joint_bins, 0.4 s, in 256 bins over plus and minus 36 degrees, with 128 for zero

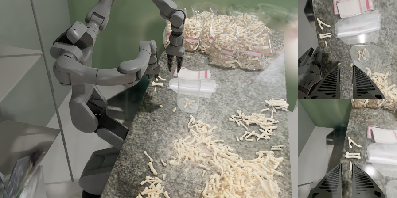R joints 3 4 -91 -89 78 -57 11, 308 329 125, -9 50 -86, 98 18 0, 30. L joints -70 31 162 -108 120 -20 59, 456 267 247, -2 0 -100, 100 -8 -2, 39. Camera 775 -1494 1481, -20 75 -63, 97 26 0

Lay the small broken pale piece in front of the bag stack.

done
